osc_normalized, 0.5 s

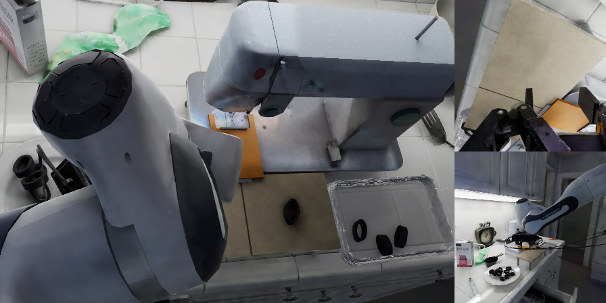R 668 72 127, 12 -40 -91, 89 45 -8, 54. Camera 457 198 709, 41 -27 -87, -12 -96 25

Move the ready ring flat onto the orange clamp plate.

[-0.047, -0.728, -0.017, -0.135, -0.100, -0.555, -0.21]
